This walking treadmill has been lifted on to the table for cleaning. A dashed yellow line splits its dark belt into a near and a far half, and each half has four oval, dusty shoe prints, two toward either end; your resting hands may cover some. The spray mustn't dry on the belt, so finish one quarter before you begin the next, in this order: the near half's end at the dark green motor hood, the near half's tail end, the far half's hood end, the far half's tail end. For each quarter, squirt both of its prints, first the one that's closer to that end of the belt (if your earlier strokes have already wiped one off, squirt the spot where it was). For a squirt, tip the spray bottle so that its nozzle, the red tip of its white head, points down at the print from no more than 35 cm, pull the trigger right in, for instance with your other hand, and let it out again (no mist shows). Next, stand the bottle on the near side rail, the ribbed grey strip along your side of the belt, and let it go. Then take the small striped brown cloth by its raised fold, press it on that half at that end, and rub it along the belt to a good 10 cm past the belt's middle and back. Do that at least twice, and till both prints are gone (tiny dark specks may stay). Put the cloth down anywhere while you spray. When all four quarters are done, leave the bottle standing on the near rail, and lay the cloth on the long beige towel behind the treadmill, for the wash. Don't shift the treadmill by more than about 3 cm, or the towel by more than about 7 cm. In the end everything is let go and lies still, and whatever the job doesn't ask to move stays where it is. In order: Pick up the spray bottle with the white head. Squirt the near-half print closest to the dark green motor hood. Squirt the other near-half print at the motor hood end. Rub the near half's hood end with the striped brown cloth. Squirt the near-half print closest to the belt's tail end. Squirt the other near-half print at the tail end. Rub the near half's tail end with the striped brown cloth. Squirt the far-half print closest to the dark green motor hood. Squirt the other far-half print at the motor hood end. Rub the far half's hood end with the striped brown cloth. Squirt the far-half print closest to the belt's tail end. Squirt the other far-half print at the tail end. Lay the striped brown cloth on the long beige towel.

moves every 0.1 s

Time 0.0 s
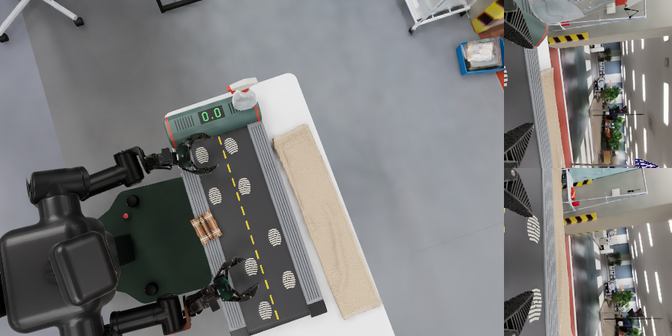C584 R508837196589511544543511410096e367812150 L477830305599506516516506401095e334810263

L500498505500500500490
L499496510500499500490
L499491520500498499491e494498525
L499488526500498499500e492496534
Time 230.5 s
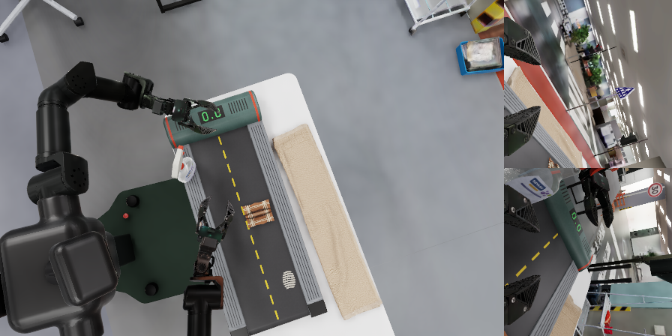C584 R474825261526532591594514468061e451774121 L475815327595497469472532410059e360764339

R514510491495516503500
R514509491495517503500
R514509491494517503500
R513508492495516502500
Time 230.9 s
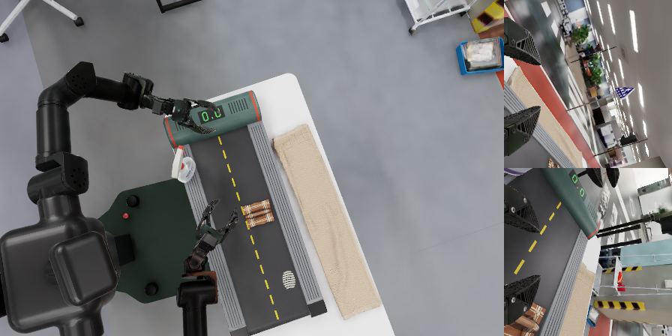C584 R482829256547541578581513444061e451776123 L475815327595497469472532410059e360764339

R515508492495517502500
R514509491494517503500e505506516
R515508491494517503500e506505518
R517507491495517502500
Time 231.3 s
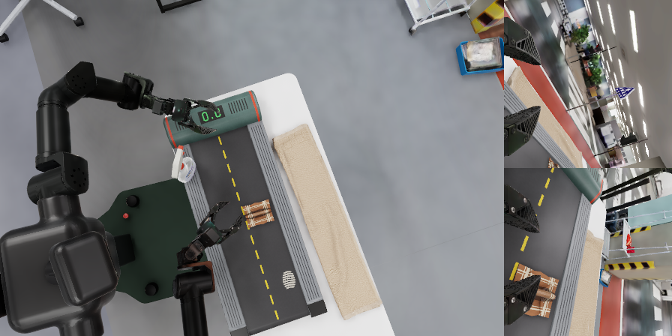C584 R489833251564549559563510423061e452779129 L475815327595497469472532410059e360764339

R517508491495517502500
R516508490495517502500
R515506492495515502500
R511504495497510502500
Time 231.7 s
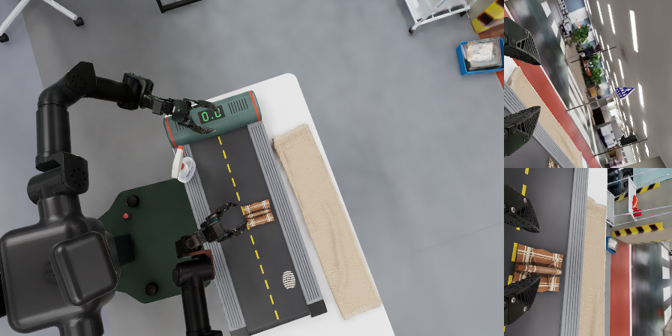C584 R495837247574555539544505410061e453783137 L475815327595497469472532410059e360764339

R509502496498508501500
R508504494497508501500
R506503496498507501500
R507502496499506500500
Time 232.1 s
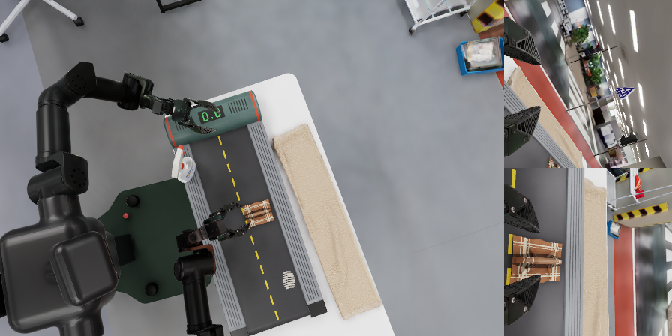C584 R498838245577557529534502406061e454785141 L475815327595497469472532410059e360764339

R505502497499505501500
R505502497498505501500
R506501497498506500500
R504501498499504500500
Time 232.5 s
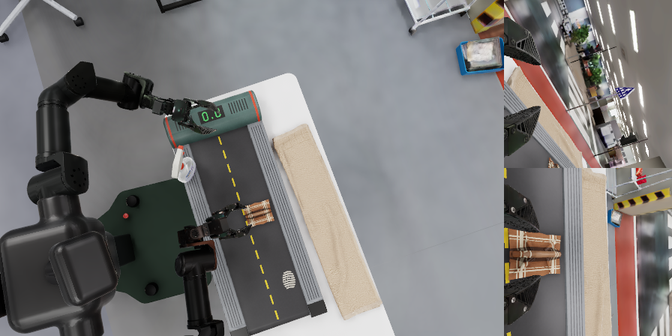C584 R500839243578558522527500404061e454785144 L475815327595497469472532410059e360764339

hold
hold
hold
hold
R503504501500500500479
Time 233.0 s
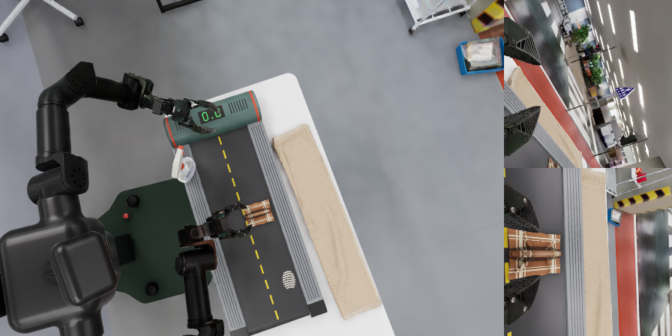C584 R501839243578558522527500404059e454786144 L475815327595497469472532410059e360764339

R506507502500500500479
R509511502500500500484
R509513503500500500494
R508513501
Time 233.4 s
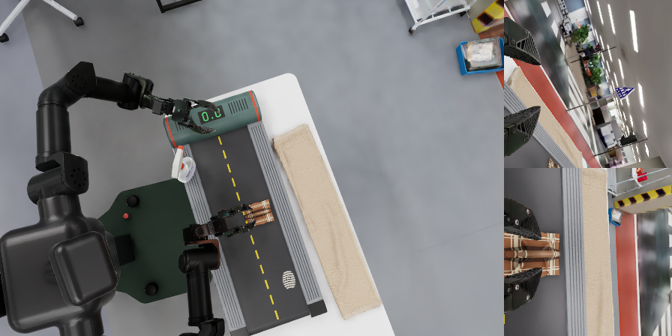C584 R504843244578559522527500404041e453787146 L475815327595497469472532410059e360764339

R505511501
R503509501
R502509501
R502508501
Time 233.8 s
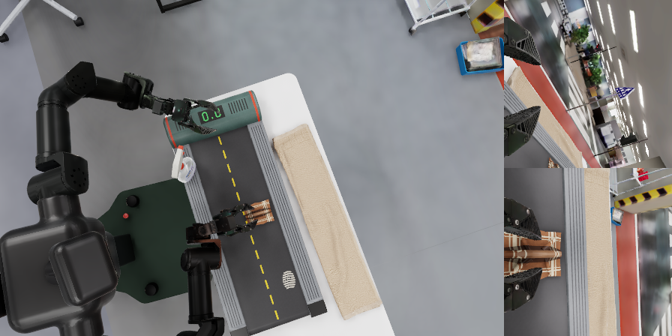C584 R506847244578559522526500404041e453788147 L475815327595497469472532410059e360764339

R501506500
R500506500
R499507500
R499506500
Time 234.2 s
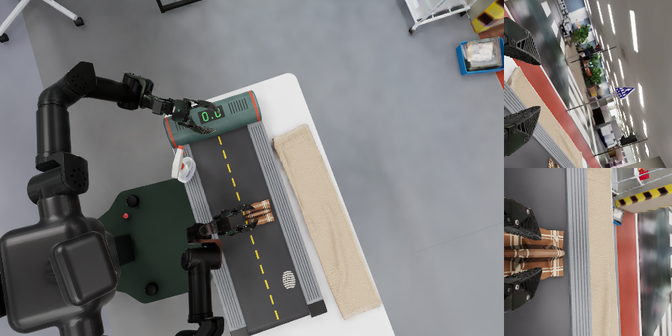C584 R506849244578559521526500404041e452788147 L475815327595497469472532410059e360764339

R499502501500500500460
R500500501500500500460
R500500500500500500470
R500500500500500500489
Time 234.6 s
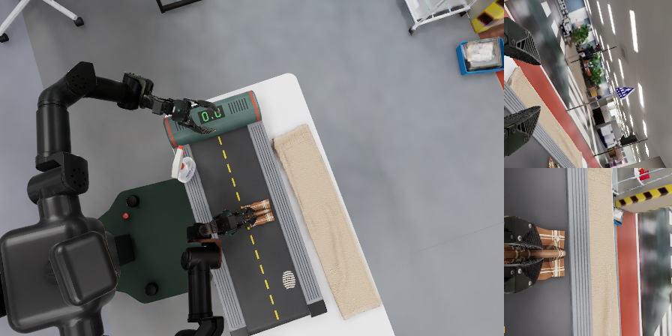C584 R506849245578559521526500404012e452788147 L475815327595497469472532410059e360764339

R500500500500500500489
R500500500500500500489
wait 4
R500494499
R500488498
R506484486
R511485473
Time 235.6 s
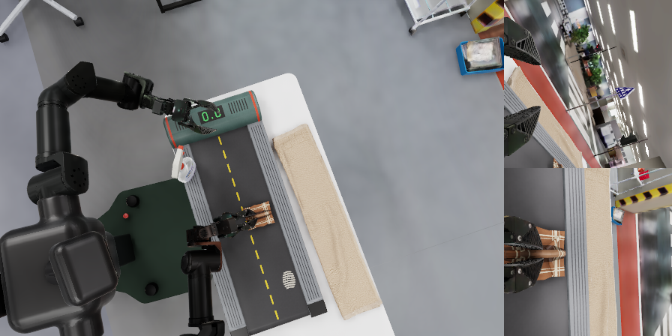C584 R507846240578559521526500403012e453786143 L475815327595497469472532410059e360764339

R509491480
R507496481500499500490
R509498474
R514499464
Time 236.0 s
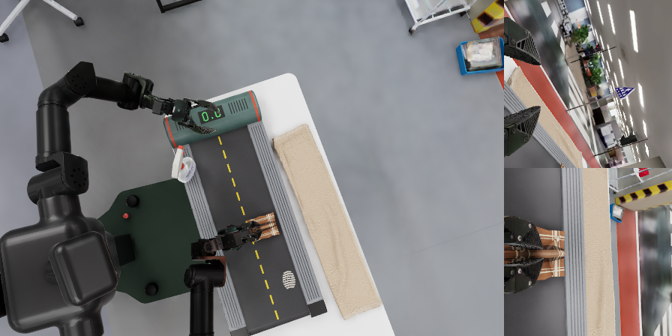C584 R511845230578559522527500404012e452782133 L475815327595497469472532410059e360764339

R512498467
R512498467500499499490
R513498466
R512499466
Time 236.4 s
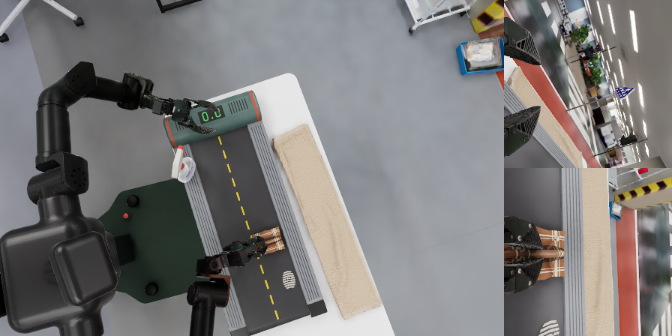C584 R515845218578559523528500404012e450778123 L475815327595497469472532410059e360764339

R512499466
R512499466500499500490e494481476
R512499466e494480477
R513498465
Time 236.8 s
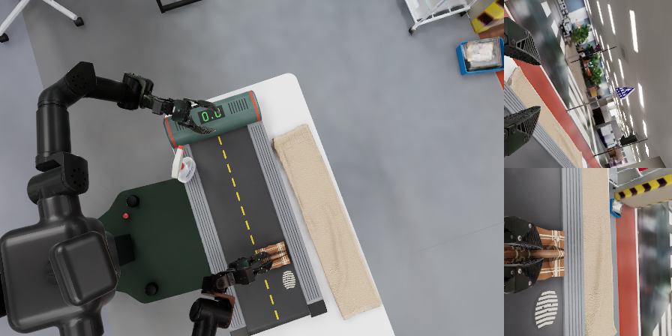C584 R520845202577559523529500404012e446770112 L475815327595497469472532410059e360764339

R512499466
R512499466
R512500466
R513500465500500500490
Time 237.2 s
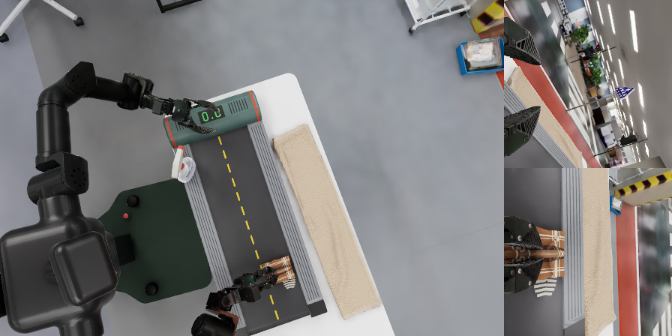C584 R524845188577559524529501404012e441765104 L475815327595497469472532410059e360764339

R513500464
R514500463499500500490
R513500464
R513500464
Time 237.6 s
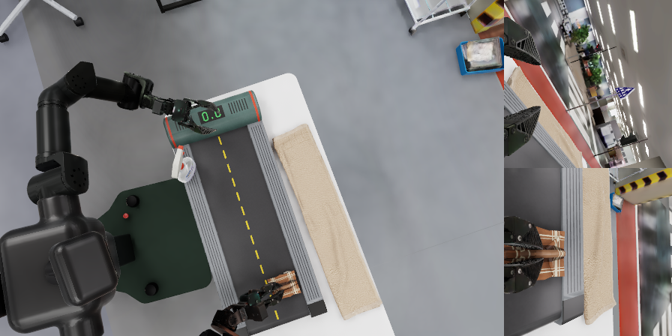C584 R529845174577559525530501405012e437761099 L475815327595497469472532410059e360764339

R513502464499500499490
R511502470
R507507480
R504513488
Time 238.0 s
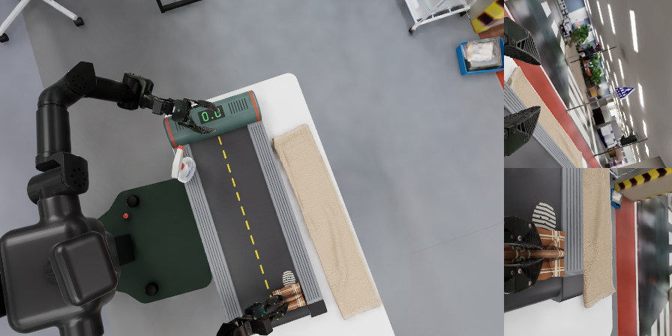C584 R533846165578558524530500405012e434759096 L475815327595497469472532410059e360764339

R501515494
R500512498
R497506508500498500490
R493504515
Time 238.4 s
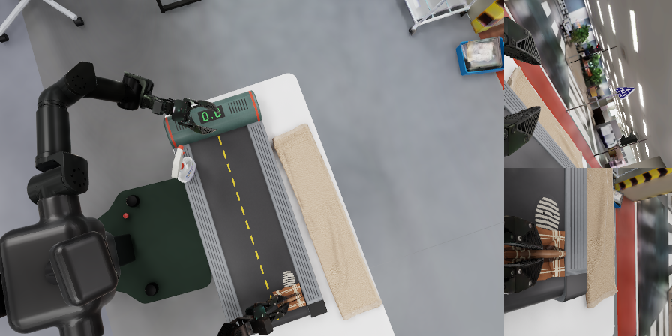C584 R534849164578558524530499405012e435761098 L475815327595497469472532410059e360764339

R488504526500497501490
R484504535500495502490e511502508
R483504536500495502490e512502509
R482503540501495501490
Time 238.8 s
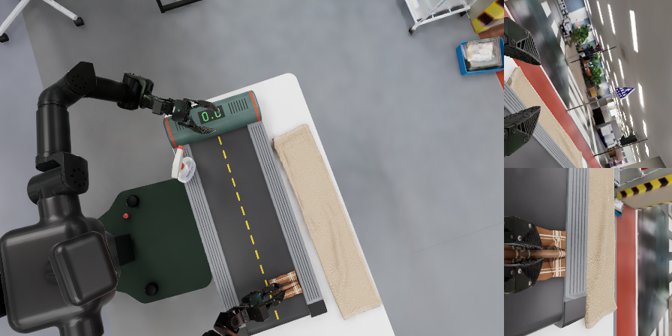C584 R530849177577558528534500406012e439762101 L475815327595497469472532410059e360764339

R483504537500496501490
R483504536500495501490
R483504536500495501490
R483504535500496501490
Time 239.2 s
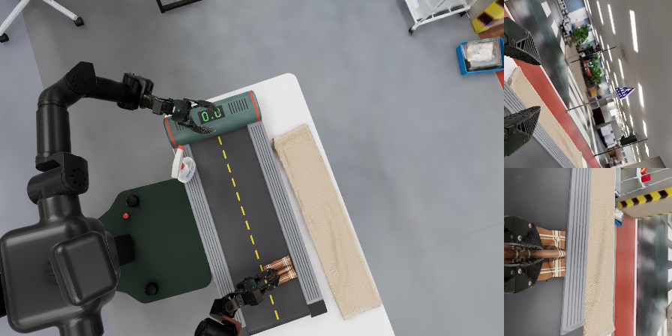C584 R525850191575558532539500408012e443765105 L475815327595497469472532410059e360764339

R483504535500495501490
R483504534500495501490
R483503535499496501490
R483503535499496501490e513504518
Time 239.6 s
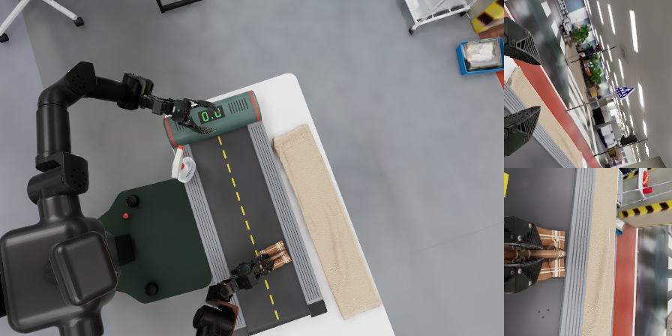C584 R520850204574558535543500410012e447768111 L475815327595497469472532410059e360764339

R484503535500495501490
R484503534500495501490
R485503533500496501490
R485503534499496501490
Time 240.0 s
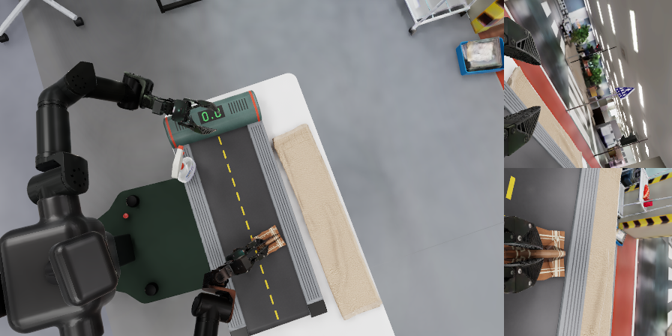C584 R515850218571558540548500413012e451771119 L475815327595497469472532410059e360764339

R485503534499496501490
R486502534500496501490
R486503533500496501490
R486503533499496501490
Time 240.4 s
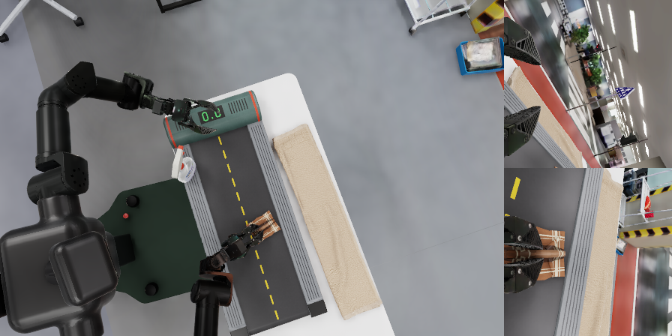C584 R510850232569558543553500415012e455774127 L475815327595497469472532410059e360764339

R486503533499496501490
R486502533500496500490
R486502533500496500490
R486503532499496501490e507503526
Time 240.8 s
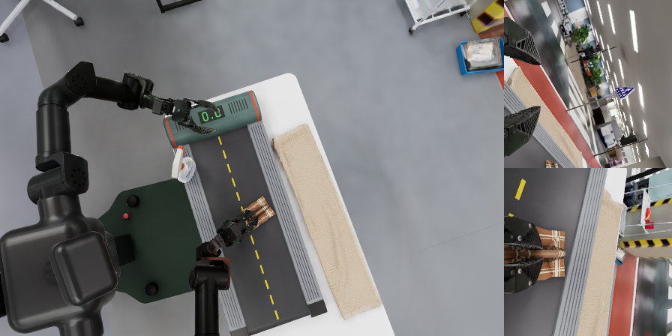C584 R506850245567558546557500418012e457776136 L475815327595497469472532410059e360764339

R486503533499496501490e507502527
R487502533500496500490
R487503530500497500490
R492503518
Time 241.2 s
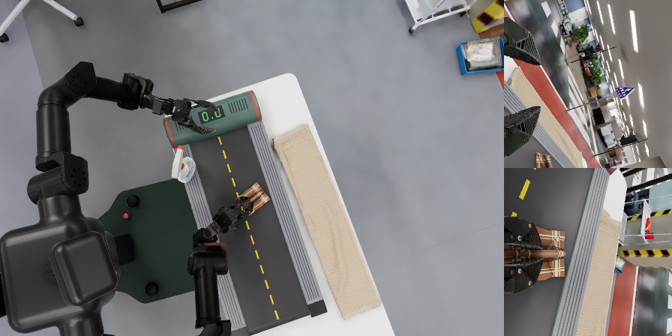C584 R501850258565558550561501420012e459778146 L475815327595497469472532410059e360764339

R493503514499498501490
R494503514
R492502516499498500490
R493502512500498500490
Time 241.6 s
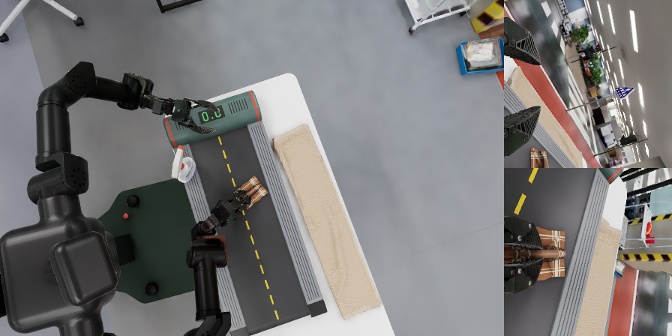C584 R499850265564558551562500422012e460778152 L475815327595497469472532410059e360764339

R495503509
R496503507499499501490
R495502508
R495502507500498500490
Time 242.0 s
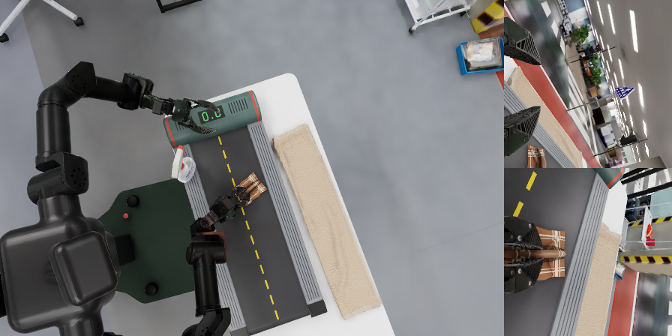C584 R498850268563558552563500423012e460779155 L475815327595497469472532410059e360764339

R495502507
R496503505
R496502504
R498503501
